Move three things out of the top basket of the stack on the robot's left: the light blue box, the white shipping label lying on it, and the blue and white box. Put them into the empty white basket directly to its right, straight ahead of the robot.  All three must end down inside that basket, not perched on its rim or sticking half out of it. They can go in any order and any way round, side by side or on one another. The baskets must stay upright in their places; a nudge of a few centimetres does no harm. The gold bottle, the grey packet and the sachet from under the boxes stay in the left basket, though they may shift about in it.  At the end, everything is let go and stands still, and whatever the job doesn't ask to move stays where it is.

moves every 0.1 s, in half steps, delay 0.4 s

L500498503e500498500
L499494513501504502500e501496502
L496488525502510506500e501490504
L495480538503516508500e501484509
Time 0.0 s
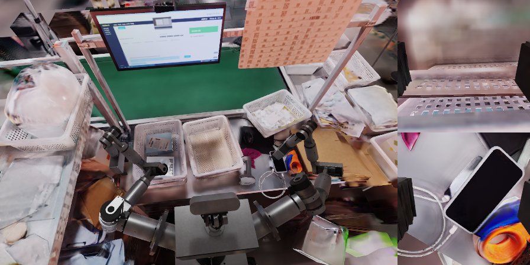C557 R610778394495598520572490568071e653759361 L386775371498600503490497599072e427755360

L493470549503520508500e499476513
L493462559503522510500e499470516
L496456570505526514500e502466516
L500450579505530514500e500462517
L503444584503534515500e498456518
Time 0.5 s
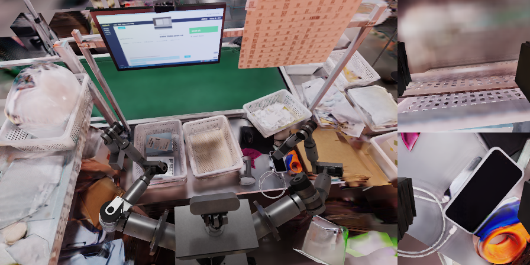C557 R610778394495598520573490568071e653759361 L385771377494600504499496600072e427752361

L508438590504536517500e498452518
L513434594504536517500e498448518
L520432594504536517500e498442518
L527428593503538515500e499438516
L532430590502540516500e496434515
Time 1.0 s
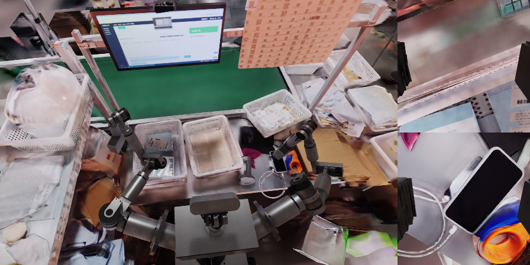C557 R610778394495598520572490568071e653759361 L383757397482598511528494596072e427742366

L542432586500540514500e495434511
L544438579499536513500e496430508
L546444571497534512500e495430506
L547450562494534509500e492428503
L549458551495532506500e492430499
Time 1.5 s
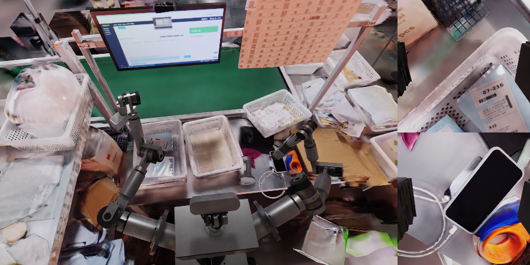C557 R610778394495598520572490568071e653759361 L389738423473594522561499579072e425725371

L546468541493530505500e492432496
L543474533491528501500e491432491
L543482523490526500500e492430489
L540488511489522498500e491436487
L536496502488518497500e488438484
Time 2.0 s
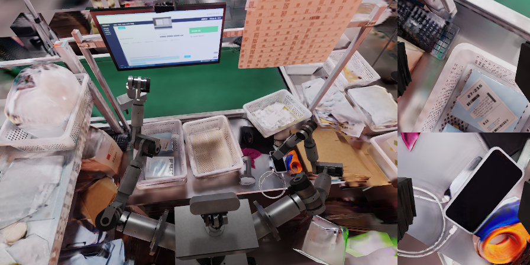C557 R610778394495598520572490568071e653759361 L401724440472592528583508555072e423706371

L531502492488516494500e487442482
L527506486489512491500e486446480
L517508483487508492500e488446479
L517510476489508491500e484452482
L517510473487506489500e481458484
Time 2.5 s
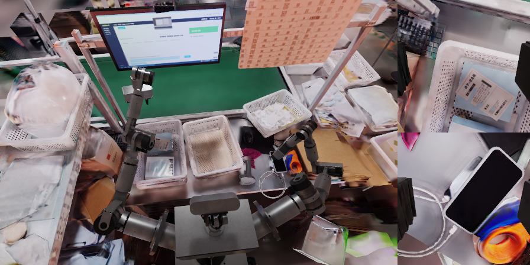C557 R610778394495598520572490568071e653759361 L410720444480595524593512534072e420687368

L519512472489504488500e478462483
L519514472491502487500e485462479
L514510471489500488500e486472483
L513510474491500491500e488478487
L514512478493500490500e496472481
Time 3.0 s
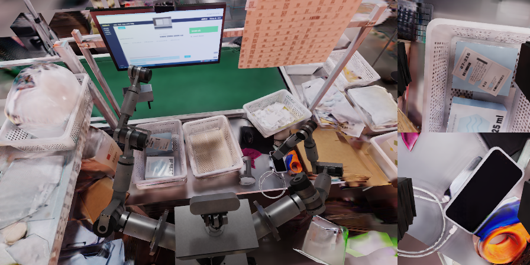C557 R610778394495598520572490568071e653759361 L414723438489598514597507525072e416674362

L509508479494500492500e497480485
L510506486498498494500e499482488
L509504491e501492494
L506502498e501502502
L506502501
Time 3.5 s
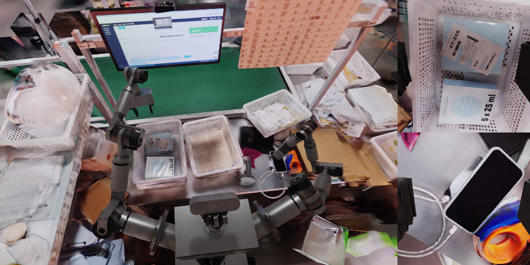C557 R610778394495598520572490568071e653759361 L417726431499600506597499524072e413667358

L507502500
L506502498
L506502501
hold
hold
hold
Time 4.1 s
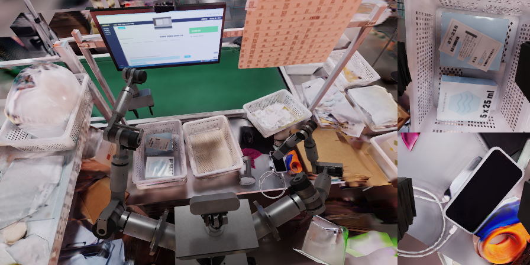C557 R610778394495598520572490568071e653759361 L417726430501600506597498524072e413664356

hold
L494514495498502501494
L489528491498502501494
L476558483497504502479
L464584477496508505480
L457596471495508506472
L454604464493508507476
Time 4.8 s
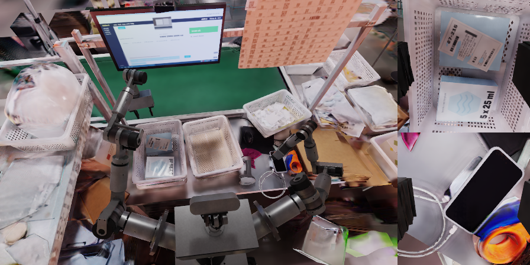C557 R610778394495598520572490568071e653759361 L417728429501600505597498524067e413664356

L456600465493508507476
L460592472495506506481
L472566478496504505487
L482538486497502502491
L491516494
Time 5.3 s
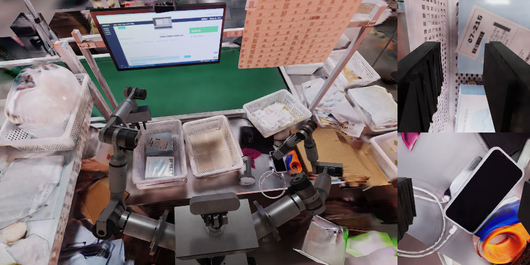C557 R610778394495598520572490568071e653759361 L408752423496600501599504517020e411660353

L497504500
hold
hold
L500518500
L497538500
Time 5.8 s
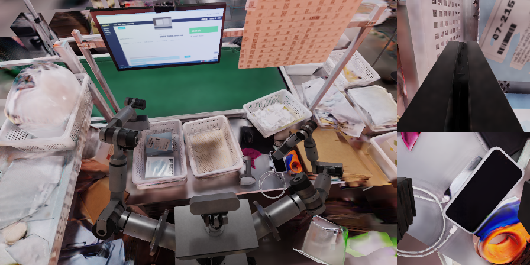C557 R610778394495598520572490568071e653759361 L402765419493600499599507514000e411662354

L493566497
L492586499
L493590497
L493586497
L498566497
L503548498
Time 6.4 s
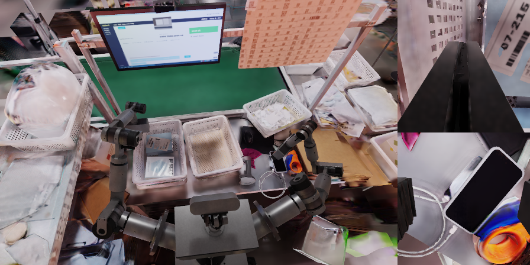C557 R610778394495598520572490568071e653759361 L400775419493600500599507515000e410665357

L523526501
L540508504500502497500
L549504507
L546502506500500497500
L546500506
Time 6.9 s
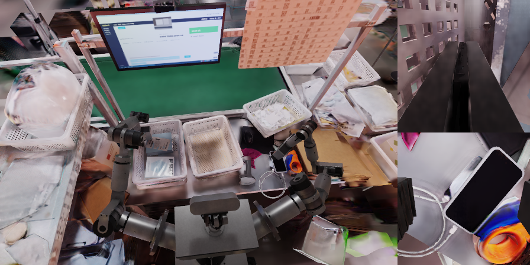C557 R610778394495598520572490568071e653759361 L400792419493600499599507514000e412674363

L546500506500500497500
L541500505
L535502504
L522488504500500497500
L511476502501500494500
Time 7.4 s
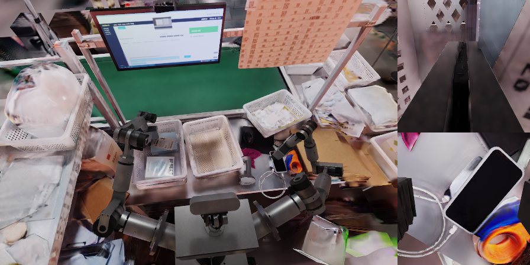C557 R610778394495598520572490568071e653759361 L412793421495600500599505513000e417676363

L511466502
L511460502501500494500
L510452503504500492500
L510448503505498494500
L518442502508500494500
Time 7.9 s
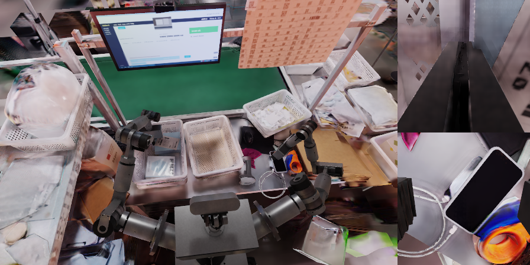C557 R610778394495598520572490568071e653759361 L418791421497600500599503513000e419675362

L525438504510500493500
L531440505509500496500
L539444507509500499500
L546450506509500499500
L552456507510500500500
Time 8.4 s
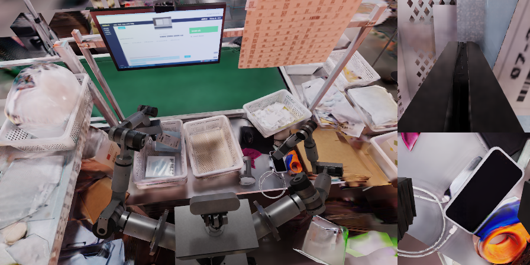C557 R610778394495598520572490568071e653759361 L422777422503600505599496513000e417666357

L557464508508498504500
L560472509506500505500
L560482509506500508500
L562488507505500511500
L557496508504502509500
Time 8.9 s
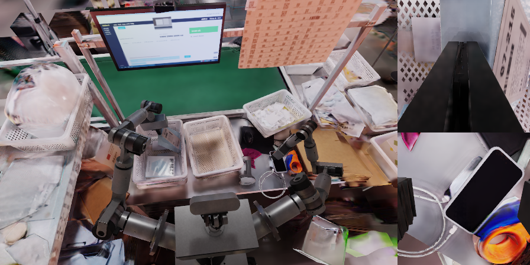C557 R610778394495598520572490568071e653759361 L434763424504599514599494514000e423659350

L552504507500500507500
L540498504497500507500
L532490504499502506500
L522480497499500506537
L514472485501500504537
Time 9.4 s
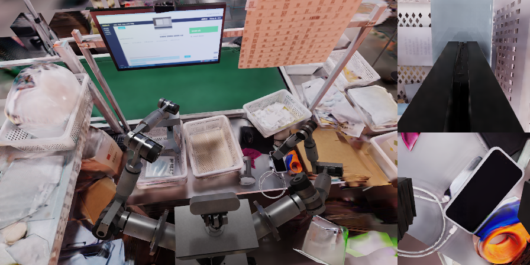C557 R610778394495598520572490568071e653759361 L450758427497598519599501514000e436661347

L513474484502500503540e492480489
L513478484500500503535e488482494
L512490489497502500516
hold
hold
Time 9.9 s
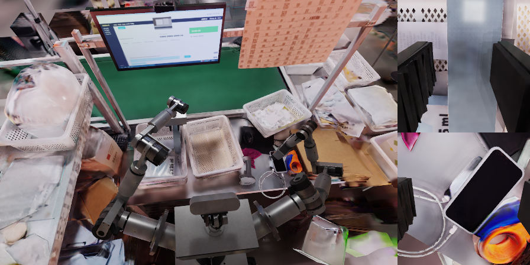C557 R610778394495598520572490568071e653759361 L457755425491598517599506514047e441664347

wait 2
L508518497502502499500
L515534497
L508548497500502500500
L500560497
L498550497e490510517
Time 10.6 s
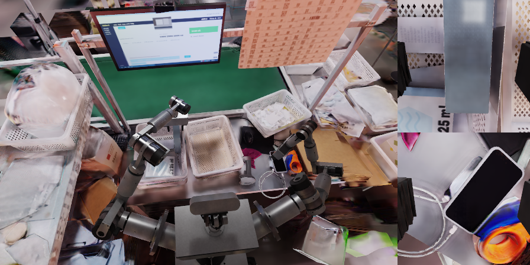C557 R610778394495598520572490568071e653759361 L458753423491598517599507513072e440662346

L498538497e484506516
L502522496499502498460
L499508498499500498460
L500504500500500500486
L500500500500500500493
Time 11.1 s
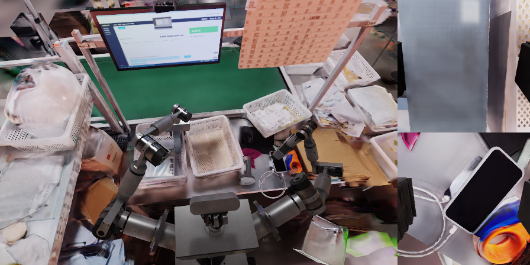C557 R610778394495598520572490568071e653759361 L460766422491598517599507512072e441665348

L500500500500500500493
L501500502500500500493
L498486501500500500505
L497470500500500497500
L492442499501500492500
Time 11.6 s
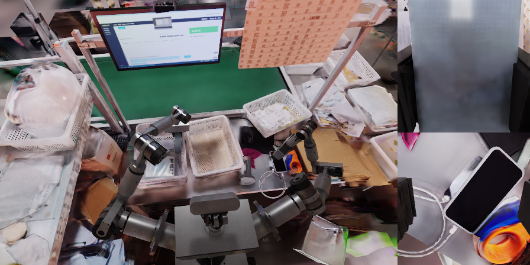C557 R610778394495598520572490568071e653759361 L459768422491598517599507511039e440665349

L486418500503500488500
L478408501504500475500
L472404498507500465500e389436471
L470410496506498467500
L472414495504498468500
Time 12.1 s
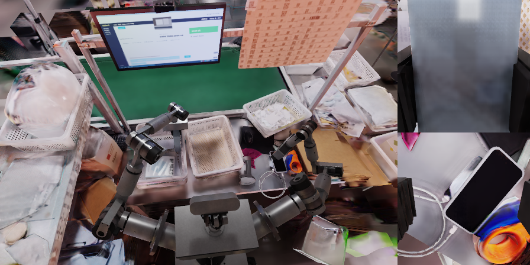C557 R610778394495598520572490568071e653759361 L458759422496598517599502511039e435661347

L482440498504500475500
L489464498502500486500
L493482500501500494500
L498494501
hold
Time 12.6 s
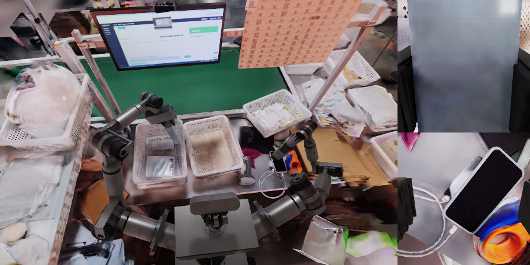C557 R610778394495598520572490568071e653759361 L452736421523595522596474511039e411648340

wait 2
L511502502503498493500
L523504501502494486500
L546510499505490472500
L567512504509486461500
L577538504506488467500
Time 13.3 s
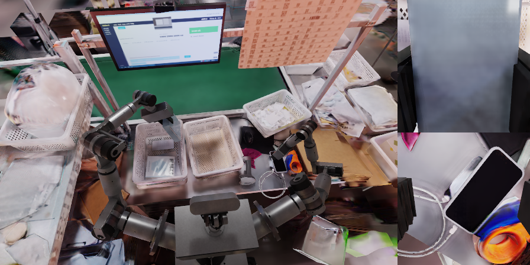C557 R610778394495598520572490568071e653759361 L451733421528593523594469511039e406647338

L583558510505492472500
L584574514504496482500
L578588513501498492500
L579592515500500493500
L578592516500500493500
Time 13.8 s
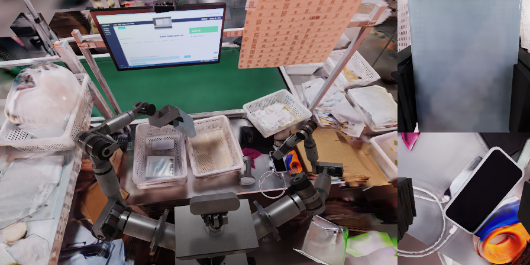C557 R610778394495598520572490568071e653759361 L467738424550580534580443516039e402648340

L578594516503500493500
L579594515503500493500
L578592513500500493500
L574590514500500493500
L552574507
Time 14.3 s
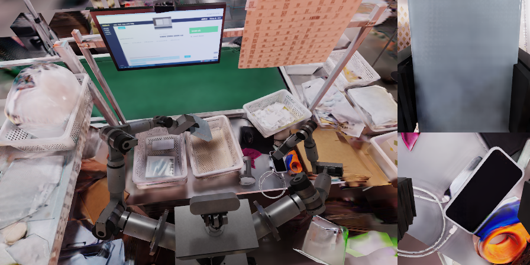C557 R610778394495598520572490568071e653759361 L489760429558573537573434515039e413661354

L531560502
L522540504
L516532501
L507514500500500500533
L499504498500500500533
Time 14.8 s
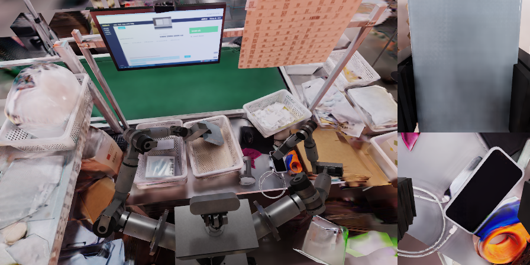C557 R610778394495598520572490568071e653759361 L507781433562569538570430515039e426680364

L492504496499500506511
L484508492497500510500
L484514494498500514500
L485522496496500518500
L488524497496500518500
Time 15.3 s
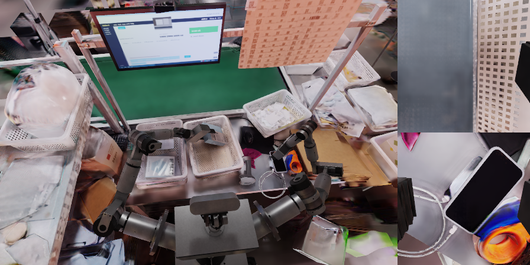C557 R610778394495598520572490568071e653759361 L510786433561569538570430515072e430684365

L487522499498500518500
L488522497497500520500
L488522497497500520500
L489520498496500518500
L490518497496500515500
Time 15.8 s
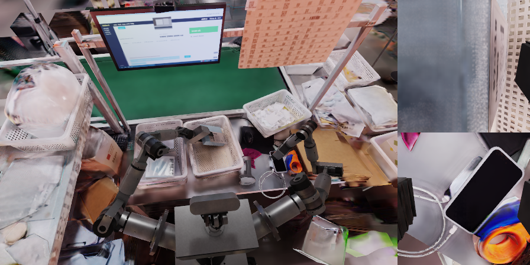C557 R610778394495598520572490568071e653759361 L506791432550579535579442517072e438683361

L493510500500500507500
hold
hold
hold
hold
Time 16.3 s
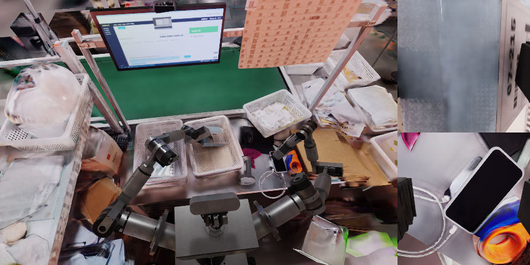C557 R610778394495598520572490568071e653759361 L503796431538587533587455519072e448685357

L494488495
L486476490
L481452491498500504500
L482428496499500508500
L473406500498500514500
L467388502497500517500e480442475
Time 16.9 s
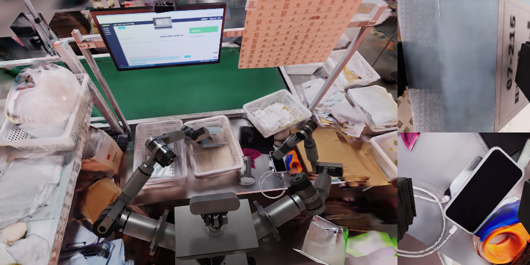C557 R610778394495598520572490568071e653759361 L501795430537587533588456519072e448683356

L448394496499500516500e465438476
L431404490499502516500
L417426473493502515494
L406444461490502514494
L405468450488504511488
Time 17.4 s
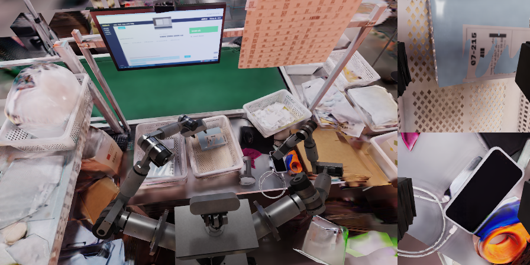C557 R610778394495598520572490568071e653759361 L493773429526592531592467521072e444669350

L405496440487504509489
L403504436484504509486
L402510432483504510488
L405510435484504509485
L404510434484506509487
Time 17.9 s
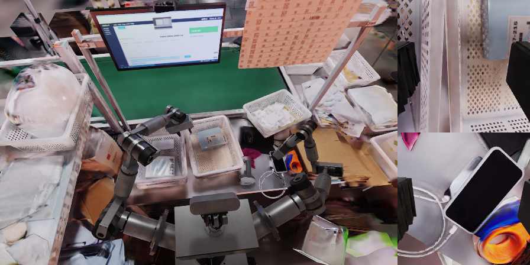C557 R610778394495598520572490568071e653759361 L469758418515597521596481520059e432655343

L404510434483504507485
L406510434483504507488
L405512435484504509485
L404510434484504509487
L409510437484506509490
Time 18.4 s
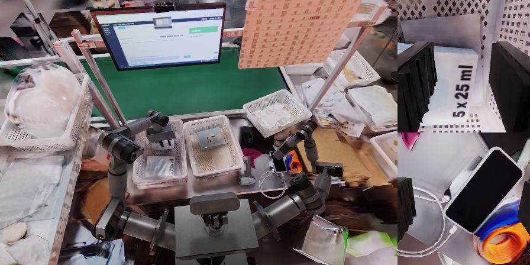C557 R610778394495598520572490568071e653759361 L442761399506600505598493517032e419648339

L415510443486504508493
L441506459489502505493
L465504476495502503495
L485502489
L498500497e509500499
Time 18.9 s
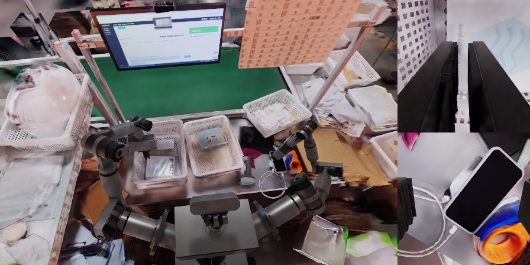C557 R610778394495598520572490568071e653759361 L416765382497599490599504512006e408645335

Le510500500
hold
hold
hold
L499518498
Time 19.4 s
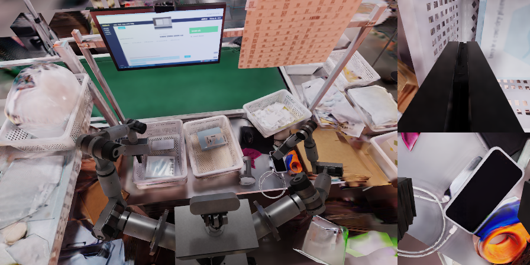C557 R610778394495598520572490568071e653759361 L409765377495599486599507511000e405644334

L497536500
L497562500
L498584497
L498578494
L497566495e526536540
L498550497e525530531
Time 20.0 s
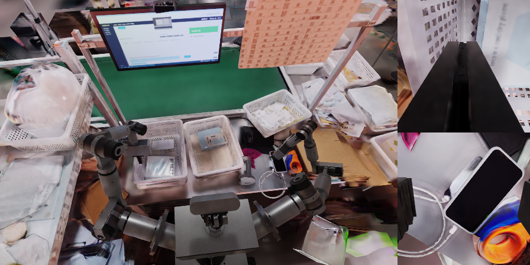C557 R610778394495598520572490568071e653759361 L409771377495599487599506511000e407646337

L498540497
L516528498
L533516501499500498500
L540506504499500496500
L542502504
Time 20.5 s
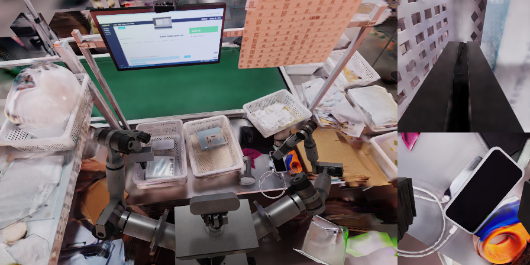C557 R610778394495598520572490568071e653759361 L409788377495599486599507511000e412654347

L545502505500500497500e532504500
L545500505499500496500
L540500504
L535502504500500497500
L523488501
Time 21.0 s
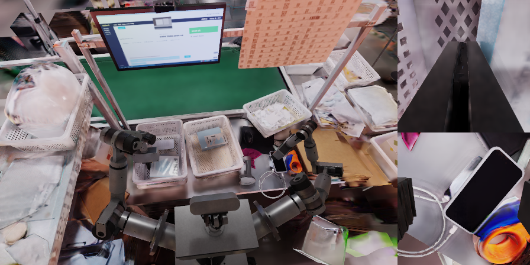C557 R610778394495598520572490568071e653759361 L418791378497599486599504511000e416656349

L511474502502500496500
L510462503504500495500
L508452501504500495500e495472469
L514444502505500494500e497466461
L518440504507500493500
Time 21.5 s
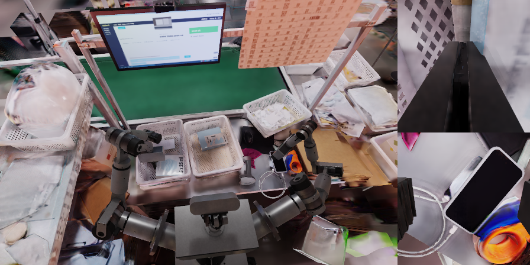C557 R610778394495598520572490568071e653759361 L426790378499599486599502511000e419656348

L526440506507500493500
L533440506508500494500
L540444508508500497500
L545448507507500500500
L555456508508500501500e547486462
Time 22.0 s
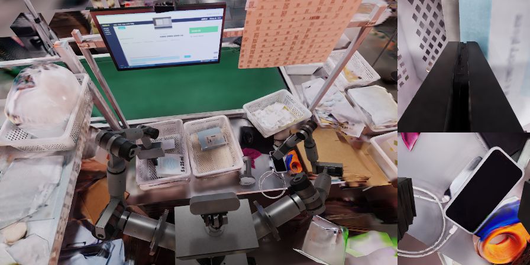C557 R610778394495598520572490568071e653759361 L430776379505599490599496511000e417648339

L560464509508500501500e552492466
L559476510507500507500
L560482509505500511500
L558492505503502510500
L556498507501502509500
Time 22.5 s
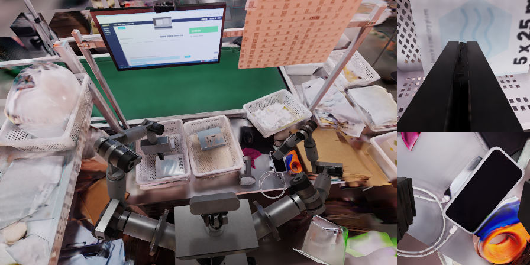C557 R610778394495598520572490568071e653759361 L442762381507600497599493511000e423643329

L551502506500500507500
L545504505500500507500
L525484504499500506524
L508466501500500503524e481492504
L503466500500500500540e468486503
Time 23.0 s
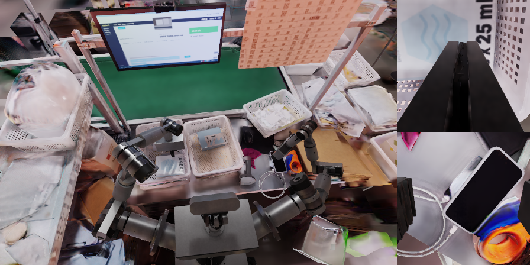C557 R610778394495598520572490568071e653759361 L458758383499600501599501511000e437645325

L501470502500502497540
L500484500502500499524
L500496500500500500510
hold
hold
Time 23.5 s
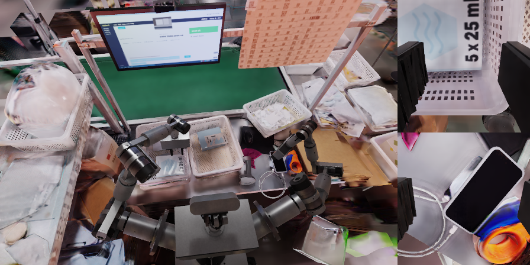C557 R610778394495598520572490568071e653759361 L463753383496600500599504511055e438646326

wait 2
L484504499499500498494
L470510496497498500494
L437518494494496499481
L407526490492498496482
L393530488489496495475
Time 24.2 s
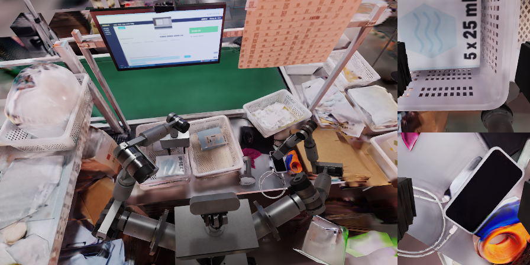C557 R610778394495598520572490568071e653759361 L462752383497600500599503511070e436645326

L386532488489494495479
L387534490489496495475
L389532489489496495479
L406546489490496497488
L421562490493496497492
